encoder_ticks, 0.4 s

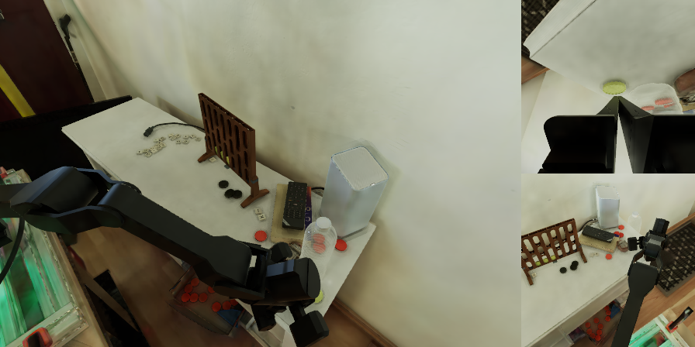R joints -55 166 124 -9 -20 158, 418 -491 31, 62 -28 -73, 43 90 2, 0. Camera 188 -573 586, 51 52 -69, 71 -71 0
1423,3933,3455,1941,1821,3848,0

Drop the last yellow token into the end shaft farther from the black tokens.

1425,3983,3527,1920,1823,3853,0
